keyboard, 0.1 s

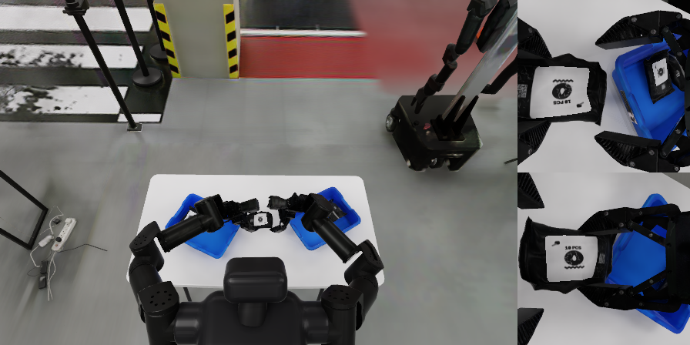R 48 1285 616, -57 82 6, -9 -14 99, 103. L -8 1294 612, 54 83 16, 10 13 -99, 66. Camera 1431, 0 82 57, 100 0 0

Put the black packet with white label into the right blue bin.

R> a1 L> d1 x41
